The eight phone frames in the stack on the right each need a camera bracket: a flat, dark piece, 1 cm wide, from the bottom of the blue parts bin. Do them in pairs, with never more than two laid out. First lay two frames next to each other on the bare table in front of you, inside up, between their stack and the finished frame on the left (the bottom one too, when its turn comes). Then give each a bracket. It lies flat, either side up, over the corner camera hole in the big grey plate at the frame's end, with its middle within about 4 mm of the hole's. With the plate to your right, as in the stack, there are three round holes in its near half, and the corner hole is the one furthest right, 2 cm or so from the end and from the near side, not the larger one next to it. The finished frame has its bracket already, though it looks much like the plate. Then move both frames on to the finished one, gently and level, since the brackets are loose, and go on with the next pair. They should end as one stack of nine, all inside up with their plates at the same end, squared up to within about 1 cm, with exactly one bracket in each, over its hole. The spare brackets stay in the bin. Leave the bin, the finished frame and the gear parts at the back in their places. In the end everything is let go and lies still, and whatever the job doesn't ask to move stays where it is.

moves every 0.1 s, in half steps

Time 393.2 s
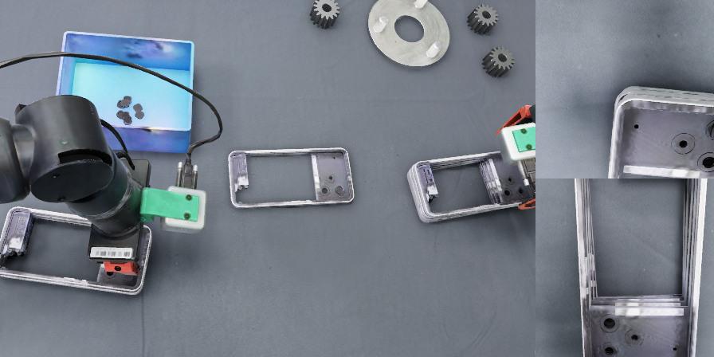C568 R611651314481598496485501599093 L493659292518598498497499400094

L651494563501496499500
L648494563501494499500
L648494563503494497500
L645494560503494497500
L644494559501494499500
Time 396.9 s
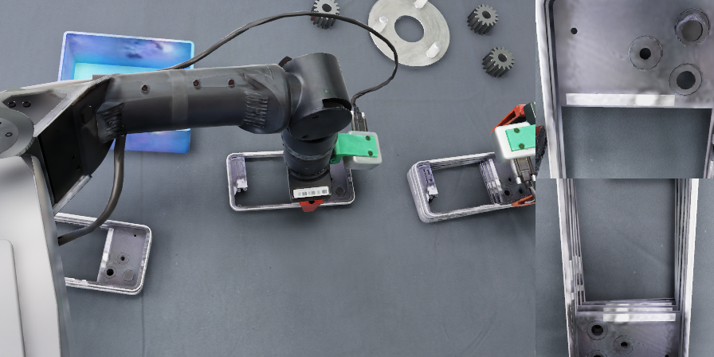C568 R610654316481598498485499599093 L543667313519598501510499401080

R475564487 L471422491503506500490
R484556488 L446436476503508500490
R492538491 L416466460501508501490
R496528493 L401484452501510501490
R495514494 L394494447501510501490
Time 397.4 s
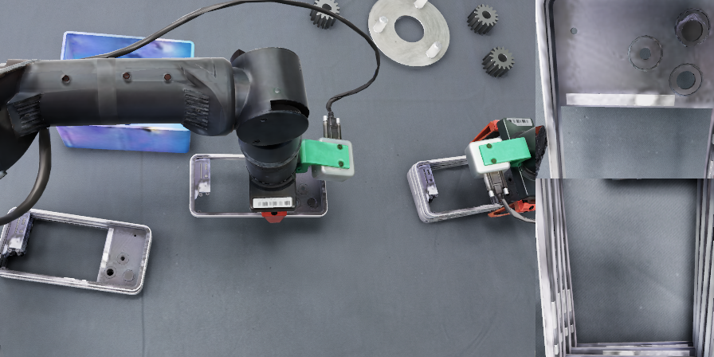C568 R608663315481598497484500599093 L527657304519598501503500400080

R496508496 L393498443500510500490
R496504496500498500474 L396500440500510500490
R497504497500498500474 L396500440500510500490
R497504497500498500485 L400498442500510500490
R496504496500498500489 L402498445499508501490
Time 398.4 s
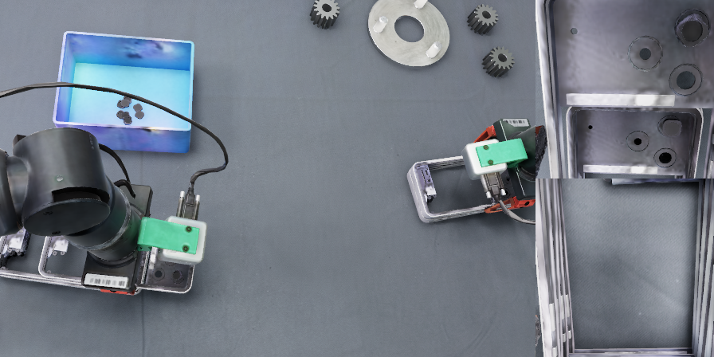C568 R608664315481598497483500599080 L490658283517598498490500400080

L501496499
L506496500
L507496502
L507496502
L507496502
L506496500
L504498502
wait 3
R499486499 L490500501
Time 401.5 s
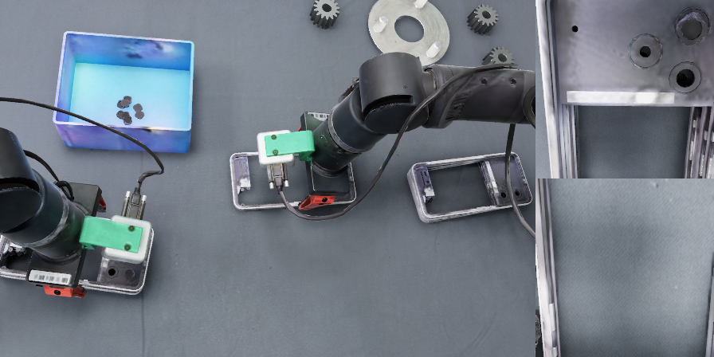C568 R543670314482598497491501600081 L476663285519598498488500401094

R504502513503504500515
R502500511503502500511
R501492516
R502492514
R502494511
R501496507
R498496504
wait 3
R501482501 L499484501
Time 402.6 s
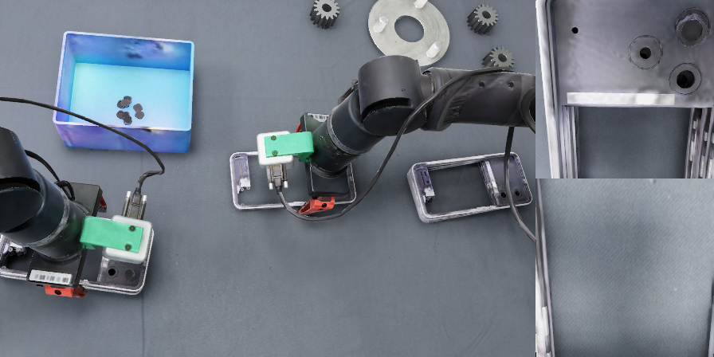C568 R543671314482598498492501600093 L476663285518598498488500401094

R500464500 L499466501
R513430502 L501436528506518500460
R530406503 L506414554510536502460
R577424511501498499500 L509430597517562507460
R618452515504496499500 L517456624518582508463
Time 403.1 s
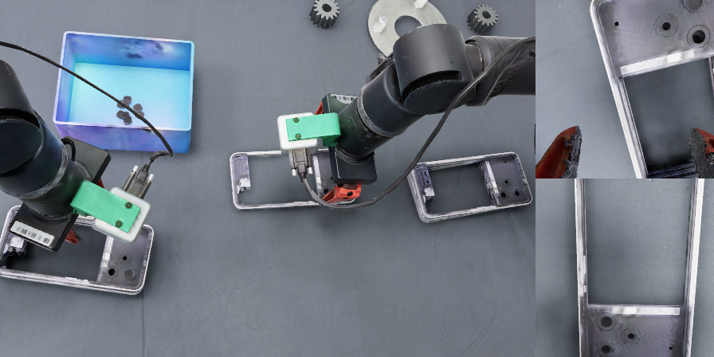C568 R549655314480598498490500599093 L476651295514599497455504411042

R651480513501498499500 L522480636516588509475
R661494506499498499500 L527490635514588509489
R664498506499500499500 L524494632511586509500
R664498503499500496500 L524494632509586510500
R663498502499500496500 L524506626507580510500
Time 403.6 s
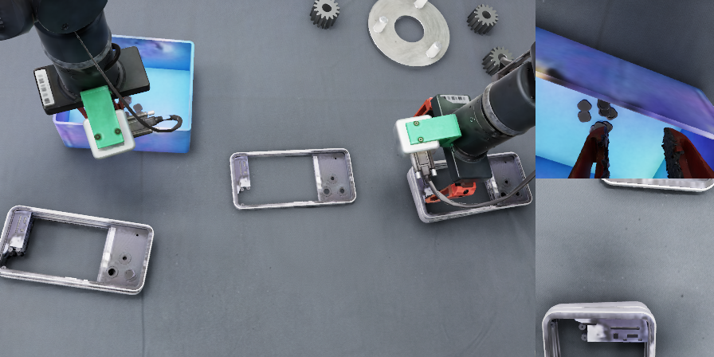C568 R580653315481598497484500599093 L479650323504600499406504465025

R659496500499500499500 L525522617505574509500
R640498498 L521550578503546506500
R623498497499504499500 L516572542503520503500
R585500496 L511568509500508500500
R555500496 L504550499
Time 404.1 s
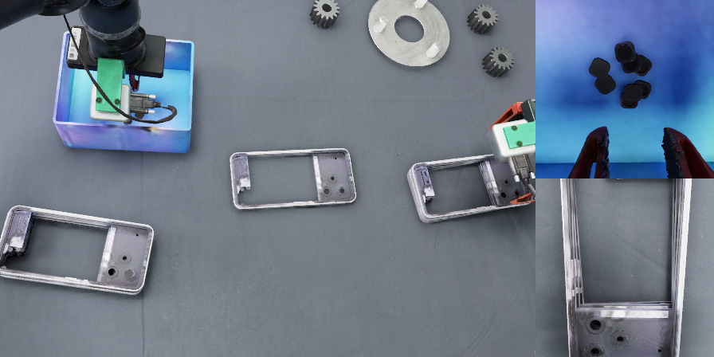C568 R611652316482598497484500599093 L481663339499600500400499501025

R524500494 L503520500
R510500493 L501504504
R503502495
R500502494
R499502496
R499500496
R499500496
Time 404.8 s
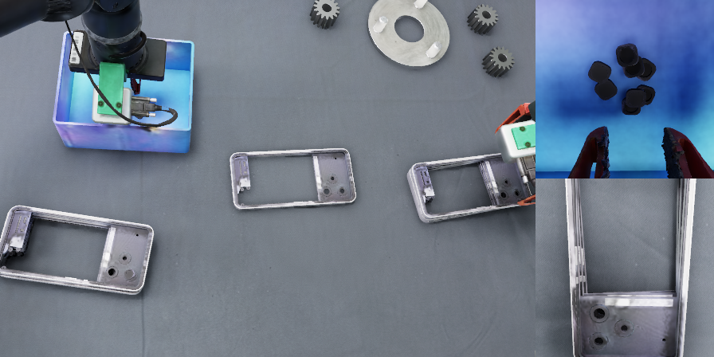C568 R612652316482598497484500599093 L482664340499600500400499501025

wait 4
R495512497 L504500496500472500500
R489524497 L509500489500442500500
R476546494 L517500482500424500500
R467564490 L518500478499418499500
R472564487 L517502477499416499500
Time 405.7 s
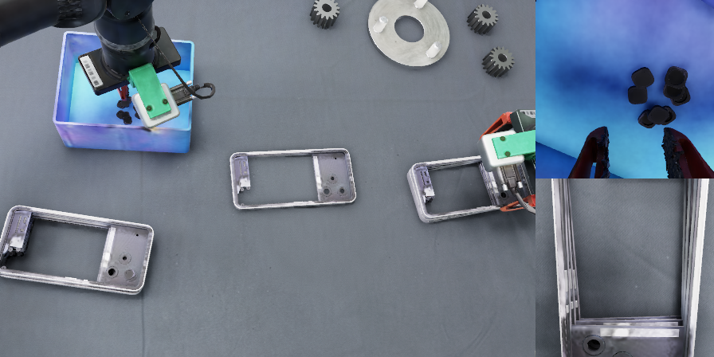C568 R609659315481598498483499599093 L486664338500600501417501444025

R482554489 L515502478497416500500
R493538495 L513502478497426500500
R497526497 L511502479499436501500
R497514500 L506502486499468501500
R499508501 L500502492499494501500
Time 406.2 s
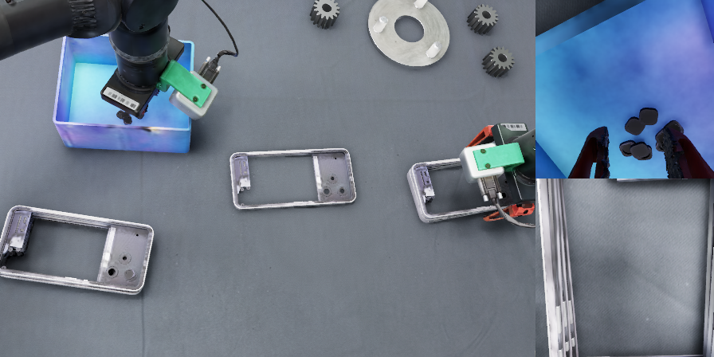C568 R608666314481598496484501599093 L489664335500600501456501410025

R499504501500500500474 L497502494
R499504501500500500474 L497502494
R499504501500500500485 L497500494
R499504501500500500489 L497500494
R500504500500500500489 L499500496
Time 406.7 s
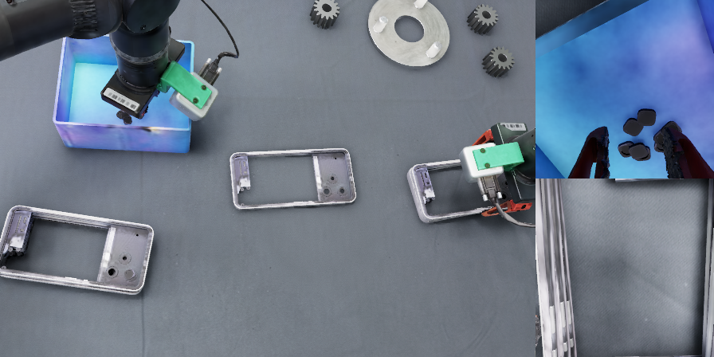C568 R608666314481598496484501599080 L489664335500600501456500410025

R499502499500500500489 L497502497
R499502499
hold
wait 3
R499486499 L499514499
R496472496 L499528496
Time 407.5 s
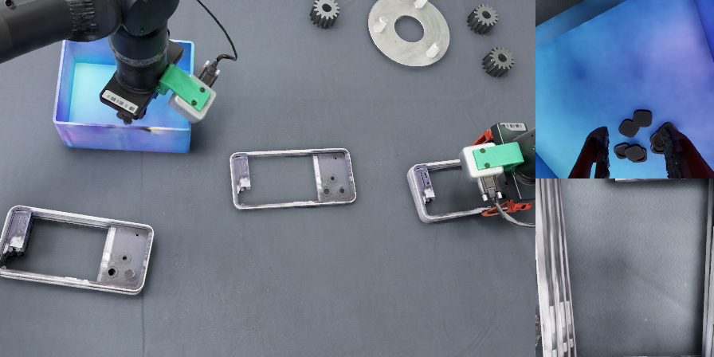C568 R607666314481598496484501599080 L488665334499600500456500410025

R474462489 L499536496
R453458480 L501534499
R415468471503502500490 L503524503
R386480460 L503520503
R368488449501498501490 L507510505
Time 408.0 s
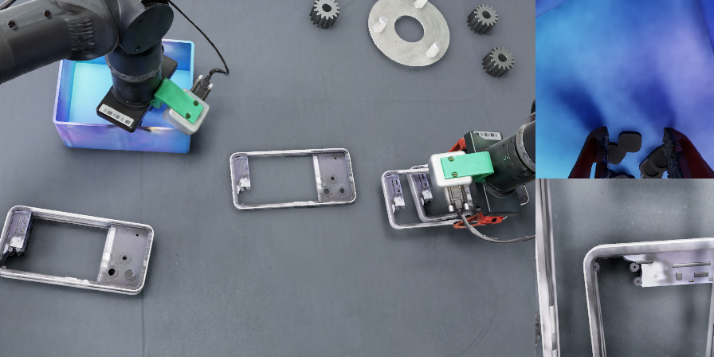C568 R591661307482598498489500599080 L487671333499600499456499410025

R364490444499498501490 L507504505
R363492443499498501490 L505504503
R363494440500498500490 L504504502
R363494440 L504504502501500499476
R365494439500496503490 L501504501501500499476
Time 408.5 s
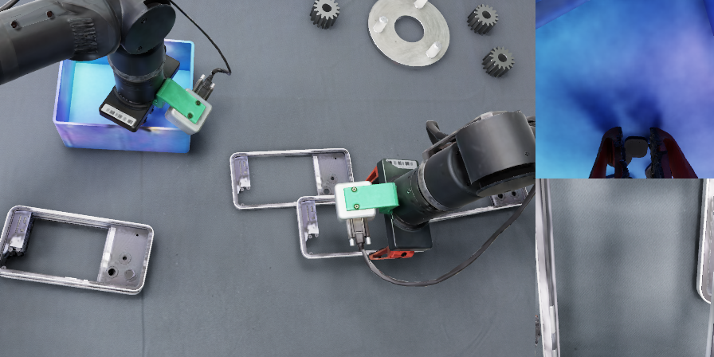C568 R561660295481598499493500600080 L487671333499600500456500410010

R385510450500498503490 L501502501500500500489
R407528457500498500490 L500502500500500500493
R449542470 L500502500500500500493
R477544480 L500502500500500500493
R499534493
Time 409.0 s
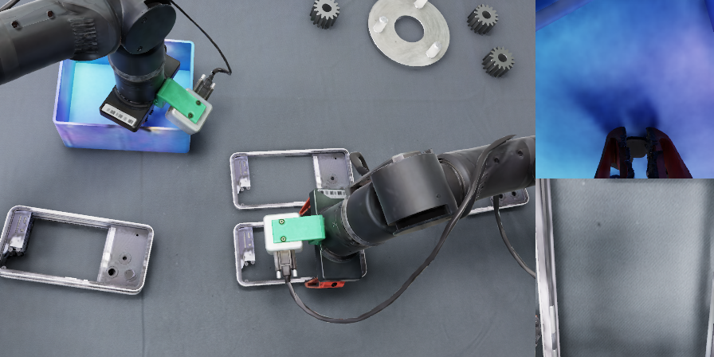C568 R545668288480598499492500600080 L487671333499600500456500410009

R506522497
R507508502
R507502505
R508502503499502499515
R508502503499502499515
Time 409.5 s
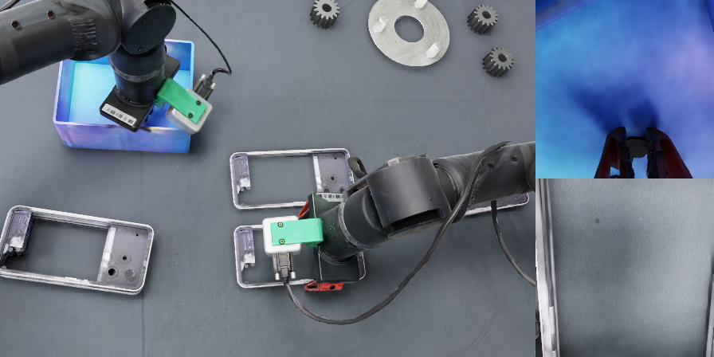C568 R545670288481598498492500600087 L487671333499600500456500410009

R507500502499500499511
R505498503
R504498504
R504496504
R503498503
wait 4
R500482500 L500490500
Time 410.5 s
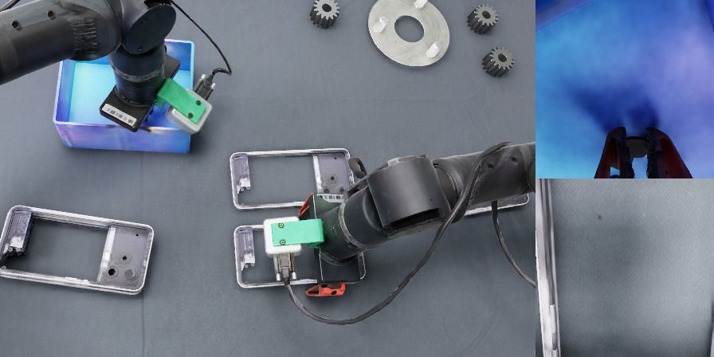C568 R545670287481598497492501600093 L487671333499600500456500410009

R500464500 L500478500
R516434512 L500436500
R534414523 L501396501
R581434548507498499500 L521378500503492497493
R617462564507498499500 L539384489504486496493
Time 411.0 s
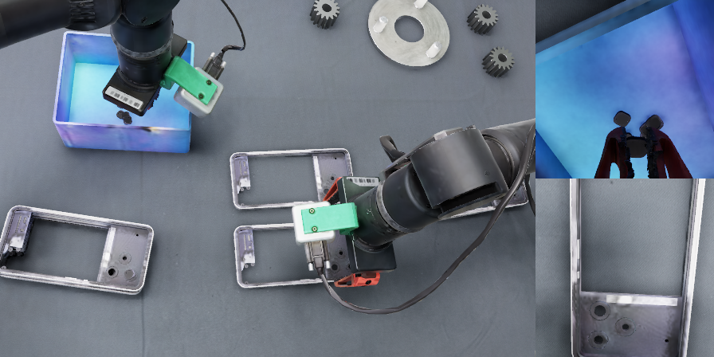C568 R554657290480598497488501599093 L491656332501600500461500408009

R643486570503500497500 L584428465502480490493
R649492568 L612462451501472489493
R649492568503504497500 L628484442499472487493
R649492565503502497500 L641490435498476486493
R649492565501502499500 L642494434498476486493
